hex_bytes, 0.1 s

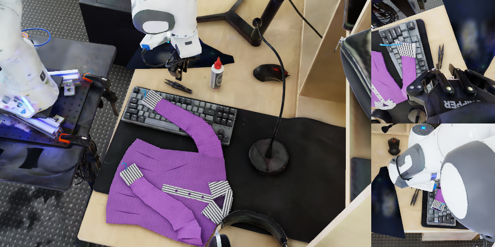R -9 1037 845, -1 100 0, 44 0 90, 36. Camera 1120, 0 85 53, 100 -1 0

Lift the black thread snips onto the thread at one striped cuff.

7FD80481F7F37F27F8A69
